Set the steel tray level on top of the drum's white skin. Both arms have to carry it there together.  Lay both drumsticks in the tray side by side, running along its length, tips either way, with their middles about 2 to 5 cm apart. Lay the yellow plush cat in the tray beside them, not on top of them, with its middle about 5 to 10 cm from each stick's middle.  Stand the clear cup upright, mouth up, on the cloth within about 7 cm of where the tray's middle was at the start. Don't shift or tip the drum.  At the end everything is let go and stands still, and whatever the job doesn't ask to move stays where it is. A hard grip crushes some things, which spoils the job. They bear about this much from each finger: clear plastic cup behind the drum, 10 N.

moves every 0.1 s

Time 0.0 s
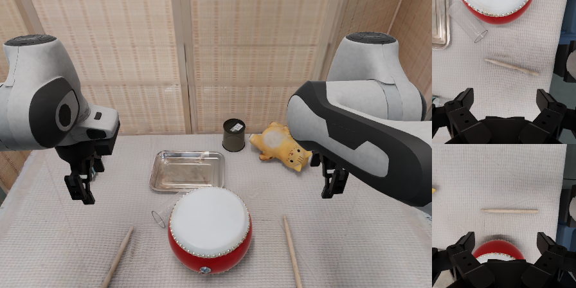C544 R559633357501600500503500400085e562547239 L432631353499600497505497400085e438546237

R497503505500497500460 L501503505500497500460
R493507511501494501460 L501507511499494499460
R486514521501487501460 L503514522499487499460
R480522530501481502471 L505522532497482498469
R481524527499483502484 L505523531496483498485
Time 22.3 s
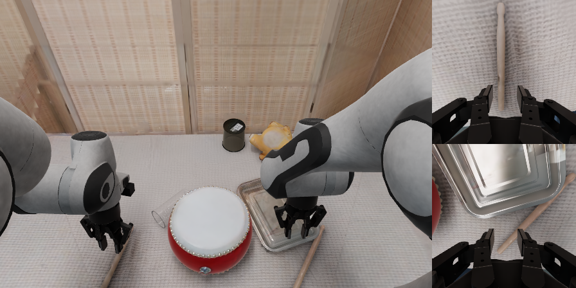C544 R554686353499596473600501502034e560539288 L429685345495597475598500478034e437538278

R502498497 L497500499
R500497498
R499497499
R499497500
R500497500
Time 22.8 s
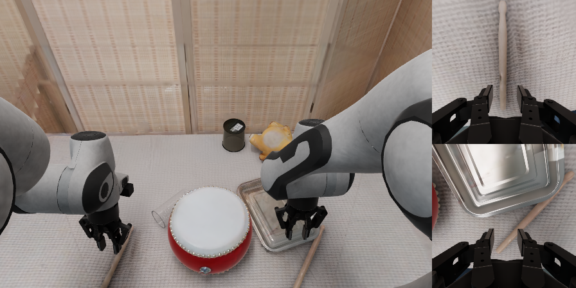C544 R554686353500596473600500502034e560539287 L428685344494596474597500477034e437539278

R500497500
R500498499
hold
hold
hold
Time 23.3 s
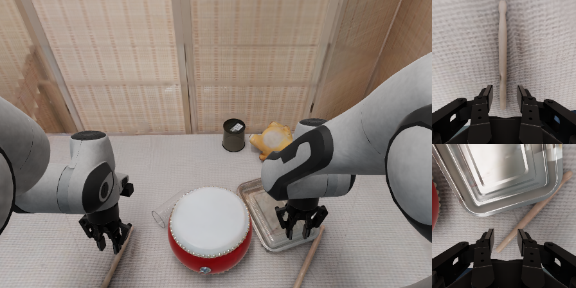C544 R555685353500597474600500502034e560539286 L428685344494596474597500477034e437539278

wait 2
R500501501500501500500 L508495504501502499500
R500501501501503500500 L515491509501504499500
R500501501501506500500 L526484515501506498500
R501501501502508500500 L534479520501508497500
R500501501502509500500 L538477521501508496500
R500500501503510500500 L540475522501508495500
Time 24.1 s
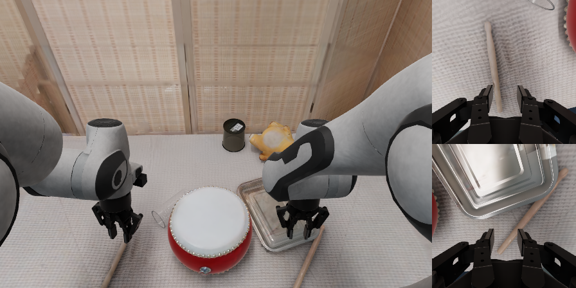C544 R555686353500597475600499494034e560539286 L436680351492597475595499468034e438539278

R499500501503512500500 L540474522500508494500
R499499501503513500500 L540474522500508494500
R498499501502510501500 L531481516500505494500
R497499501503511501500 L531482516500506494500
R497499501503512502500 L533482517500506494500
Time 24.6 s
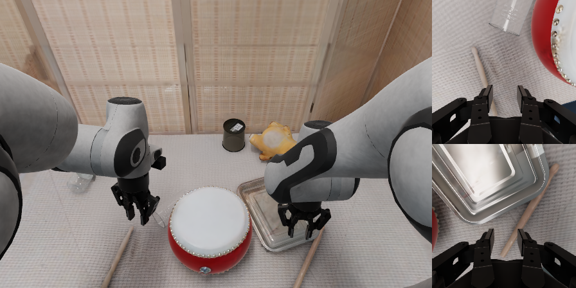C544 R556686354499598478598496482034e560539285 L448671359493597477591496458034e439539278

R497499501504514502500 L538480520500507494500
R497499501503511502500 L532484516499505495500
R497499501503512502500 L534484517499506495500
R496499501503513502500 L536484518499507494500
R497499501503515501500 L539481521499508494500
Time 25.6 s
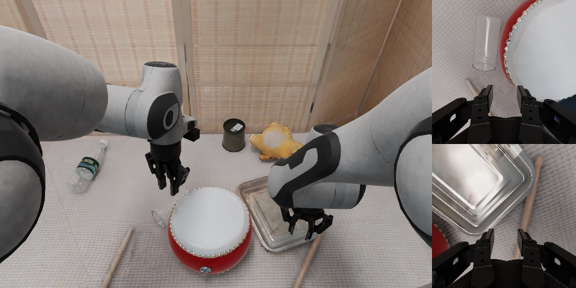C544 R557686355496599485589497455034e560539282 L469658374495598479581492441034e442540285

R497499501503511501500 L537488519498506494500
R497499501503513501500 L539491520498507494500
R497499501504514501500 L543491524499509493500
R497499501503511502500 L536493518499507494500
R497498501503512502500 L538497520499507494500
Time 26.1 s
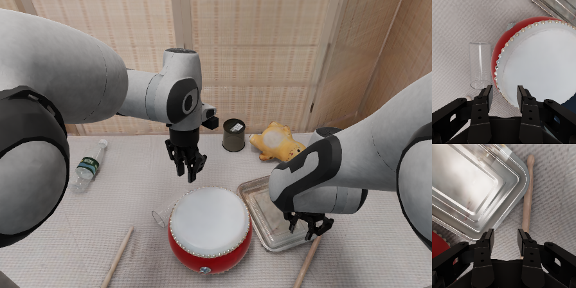C544 R557686355496599489582497443034e560538281 L480656382497598480574489433034e444542293

R497498501503513501500 L540500521498507494500
R498498502504514501500 L544502524498509494500
R497499501503511501500 L536501519498507495500
R497499500503512501500 L537506520499507495500
R498499501503513501500 L537509522499508495500
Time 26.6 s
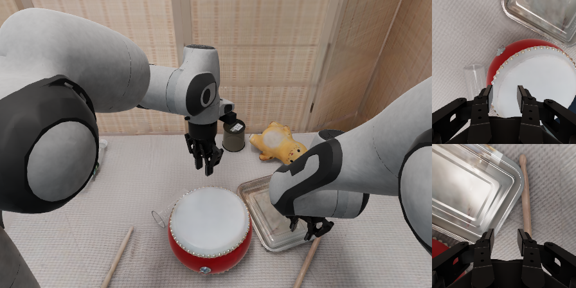C544 R558686355496600493574498432034e560538280 L492658389499598479567485427034e447546303

R498499501504514501500 L540511525500509495500
R498499501503511502500 L532508521500507496500
R498499501503511501500 L533510523501507496500
R498498501503513501500 L534512525501508496500
R499498502503515501500 L538514528502510496500
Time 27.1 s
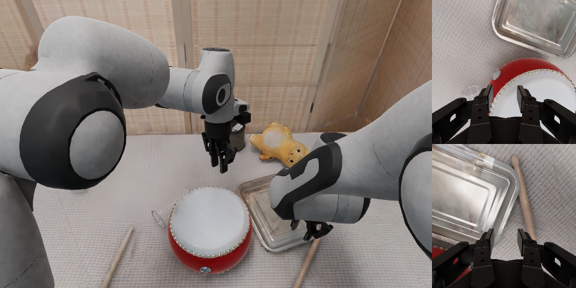C544 R558686356496600497563500423034e559538279 L503663396501598478559482421034e450551313

R498498501503511501500 L532510523502508496500
R499499501503511501500 L534511524502508496500
R499499501503513501500 L536512526502509496500
R499499501504514501500 L539513529502510496500
R499499501503511501500 L533509525502507496500
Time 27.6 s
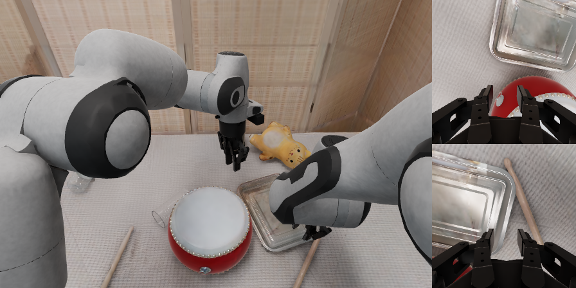C544 R559686356497600501552502415034e559538278 L514670404503598479550480416034e455560323

R499499501503511501500 L535510525502507496500
R499499501503511501500 L536511526502508496500
R499498501503512501500 L539511528502510496500
R499498500502510501500 L533507523501508497500
R499498500502509501500 L532506522501508497500
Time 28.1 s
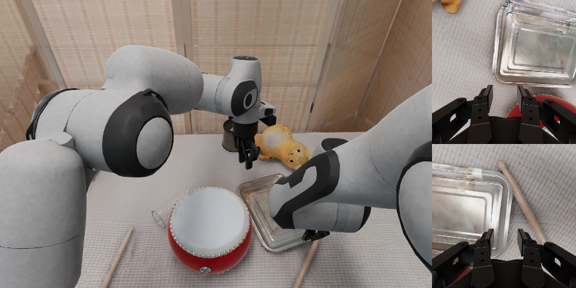C544 R559686356498600504542504409034e558538277 L524677412504598479541479411034e460570331

R499498501502508501500 L530504521501507497500
R499499501502507501500 L528502520501507497500
R499499501502506501500 L526500518501506497500
R499499501502505501500 L523499516501505497500
R499499501502505501500 L520497513502504497500
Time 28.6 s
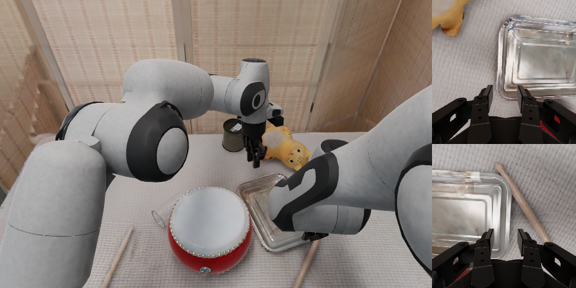C544 R559686357498600505536506407034e558538277 L531681417505598479536478409034e464579336

R499499500501504501500 L517495511502504498500
R499499500501504501500 L516494510502504498500
R499499500501503501500 L515493509501504498500
R499498501501503501500 L516493509501503498500
R499499500501503501500 L516493510501503498500
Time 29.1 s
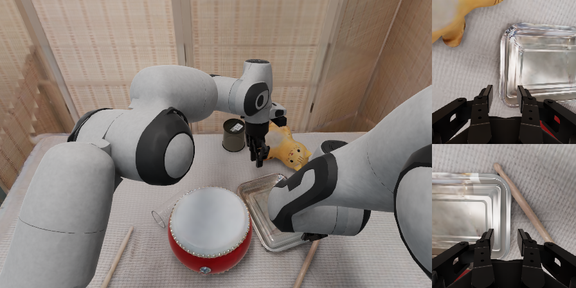C544 R559686357498600506533506406034e557538277 L534683419505598478533478408034e466583338

L514493509502503498500
L512492507502503498500
L510490505502502498500
L509489504
L508488504
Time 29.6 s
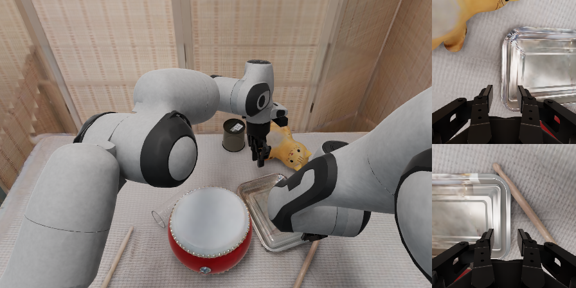C544 R559686357498600507532507405034e557538276 L535684420505598479532478408034e467586339

L508488503
L507490502
L504493501
L501496500
hold
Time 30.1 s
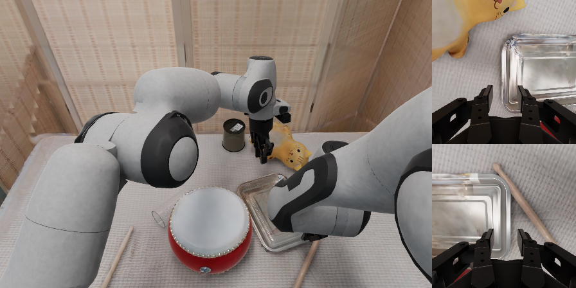C544 R559686357498600507532507405034e557538276 L538681421507598480530479407034e467586339

hold
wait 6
R499509500 L499511497
R499519500 L500522494
R498530500 L501535492
R497538500 L502542492
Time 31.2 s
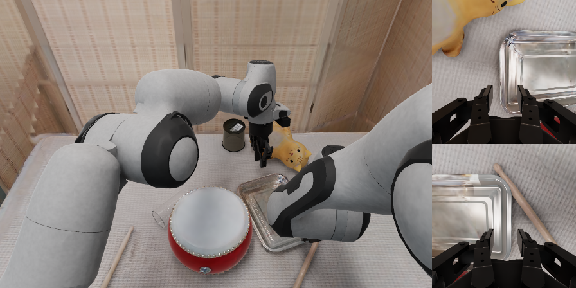C544 R559688357499600509532509406034e558539279 L537685420506598479530478407034e467586339

R497540501 L503543494
R498533501497501501500 L503532496
R498527503497500501500 L504526498
R499521506 L504520499
R499517508 L504518500
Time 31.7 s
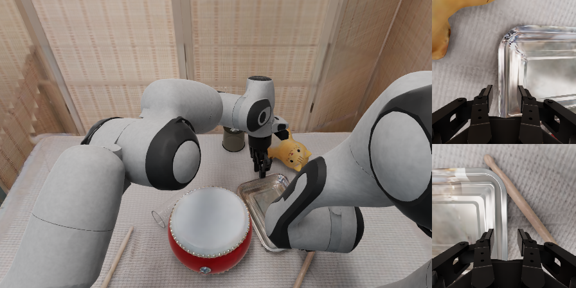C544 R559697355498600508531508405034e559540292 L537696417506597478530477407034e468590340

R499515508 L503517499
R499516507 L503517500
R500516506 L503516500
R501516506 L503514500
R502516506 L503514500
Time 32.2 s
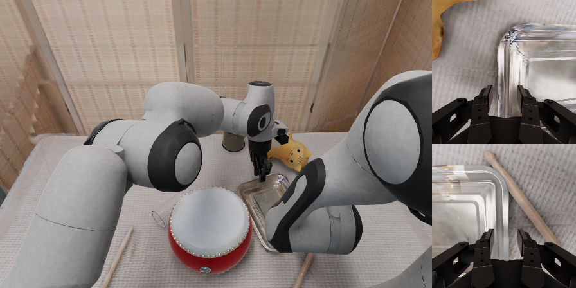C544 R558699356498600508531508405034e560541296 L538699417506597478530477407034e468591340

R501517506 L503514500
R501516506 L503513500
R499514506 L503511501
R498512506 L503509502
R497510506 L503507502
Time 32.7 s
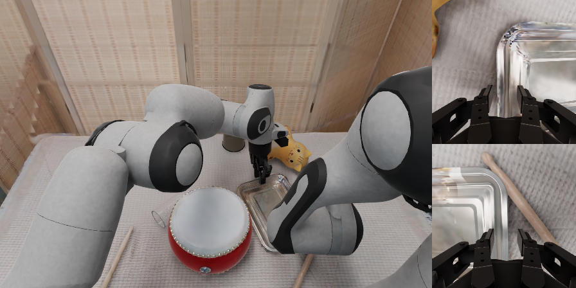C544 R559701356498600508530508405034e561542300 L538701416506597478530477407034e469592341

R497509506 L503507502
R497509505 L503506502
R498508505 L502506501
R499507503 L501504500
R499505502 L500502500
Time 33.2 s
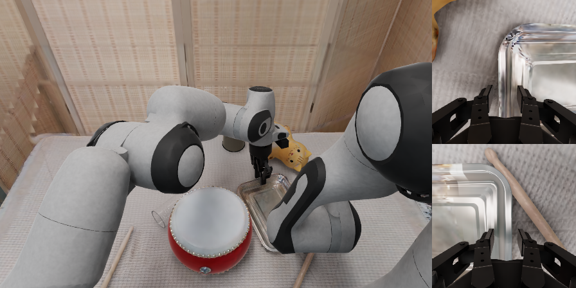C544 R558703357498600507532507405034e561543303 L538703417506598480530479407034e469592341

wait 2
R500497500
R500496500
R500496499
R500496499
R500496499
R500496499
R500496499
R500497499
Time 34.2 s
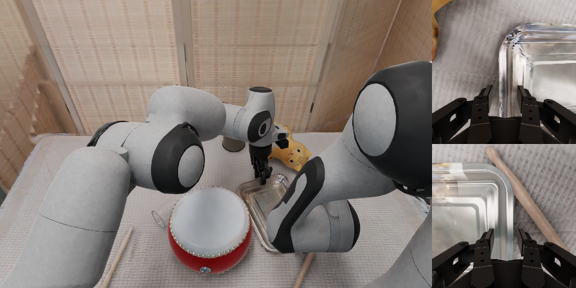C544 R558704358498600507532507405034e561544305 L538703417506598480530479407034e469592341

R500497499
R500498498
R500499497
R500500496
R500500496
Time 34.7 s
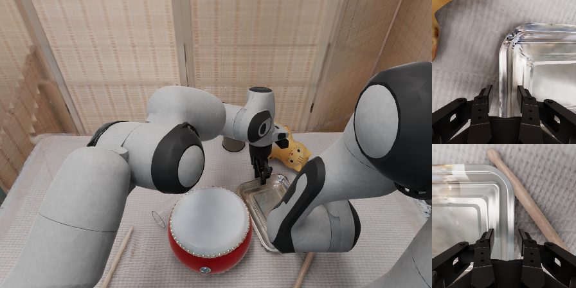C544 R558703358498600507532507405034e561544304 L538703417506598480530479407034e469592341

R500500497
hold
hold
hold
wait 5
R501500501500501500466 L500501499499501500466
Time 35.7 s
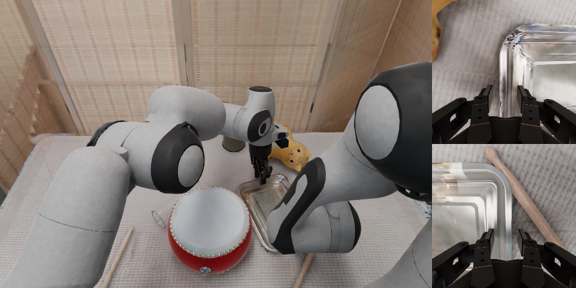C544 R558703357498600507532507405032e561543304 L538703417506598480530479407034e469592341

R501500501500501500466 L500501499499501500466
R501501501500500500469 L500501499499501500467
R501501501500500500484 L500501499499501500482
R501501501500500500485 L501501498499501500486
R501501501500500500485 L501501498499501500486
R501501502500500500485 L501502498499501500486
R501501502 L501502498
R501493502 L501493499
R501485502 L501485499
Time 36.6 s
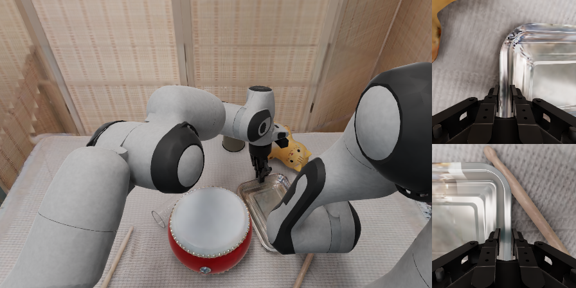C544 R558703357498600506532506405016e561543302 L538703417506598480531479407014e469592340

R506469504500498500490 L501470499500498500490
R511455506501496500490 L501455500500496500490
R521442510502491500490 L500441499500491500490
R528434512502487500490 L499433499501487500490
R531431514502484501490 L497430497501484500490
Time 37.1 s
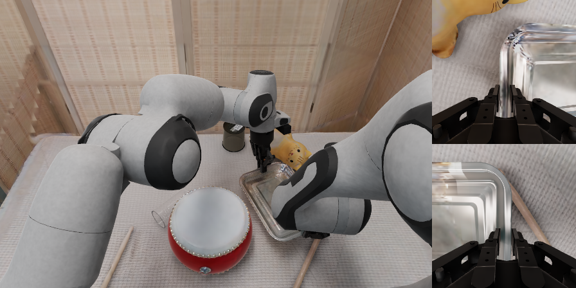C544 R563688359498600505539505408016e559539283 L539688418508598480538478410014e468585338

R532432514502483501490 L496431494501483500490
R528435513502481501490 L489435490501481500490
R524438513501479501490 L483439486500479500490
R514448511501477500490e492504467 L471449480500477500490
R506457510500476500490e494504477 L462458476500476500490
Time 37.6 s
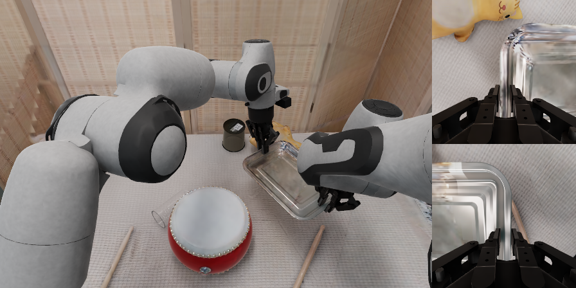C544 R573665364495600505559507419016e558539262 L536664416512598482557478421014e463571331

R496471508500477500490 L455471472501477500490
R490480507500477500490 L452480470502477501490
R489489505500481500490 L458488473502481501490
R483494504500483500490 L457494472502483501490
R479496503501483500490 L455496471502483501490
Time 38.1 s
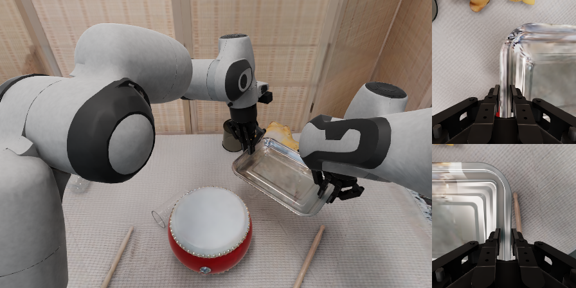C544 R571658365494600504575507435016e557540258 L523658407516597484573478436014e455557319

R477497503501483500490 L454497471502483500490
R473498503501483500490 L451498469503483500490
R471499503501483500490 L450498468503483500490
R469500502501483500490 L450499467503483500490
R475500502501487500490 L461499473503487501490
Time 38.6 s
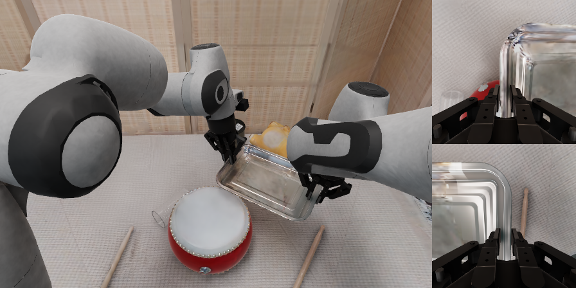C544 R563659365494600502586506449016e558540258 L508659398518597486583477450014e450548308

R474501502501487500490 L461499473503487501490
R473501502502486501490 L461500472503486501490
R470502502502485501490 L457501469503485500490
R474502503502488501490 L464500474503487500490
R471502504502487501490 L462500473503487500490
